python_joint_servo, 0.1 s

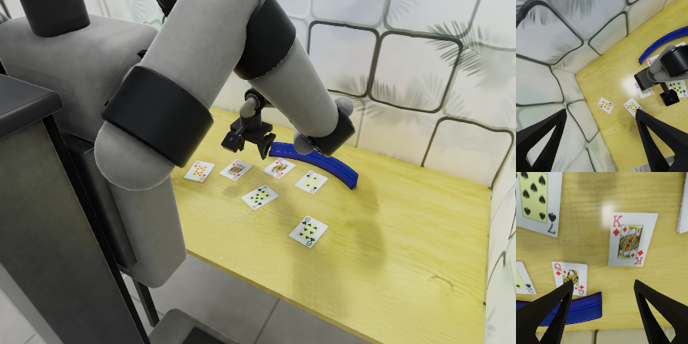R joints -35 17 -52 -84 -61 -37 -78, 443 18 67, 7 0 -100, 9 100 1, 75. L joints -133 46 -118 -108 114 32 12, 407 154 402, 60 0 -80, -48 -80 -35, 89. Camera -262 -383 644, 68 37 -63, 48 -88 0
right.servo_j([-0.614, 0.289, -0.902, -1.460, -1.066, -0.651, -1.364])
right.gripper.move(0.075)
left.servo_j([-2.330, 0.796, -2.064, -1.889, 1.982, 0.554, 0.217])
left.gripper.move(0.089)

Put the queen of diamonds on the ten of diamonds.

right.servo_j([-0.642, 0.295, -0.804, -1.302, -1.042, -0.745, -1.321])
right.gripper.move(0.076)
left.servo_j([-2.329, 0.795, -2.066, -1.897, 1.985, 0.548, 0.225])
